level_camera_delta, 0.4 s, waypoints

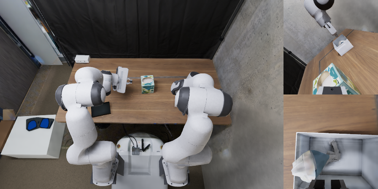R 336 1061 624, -1 100 2, 99 1 -12, 7. L -106 980 719, 94 34 8, -18 66 -73, 0. Camera 1191, -1 86 52, 100 2 0

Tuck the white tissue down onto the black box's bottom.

R494493489498502500503 L500500500500500500500
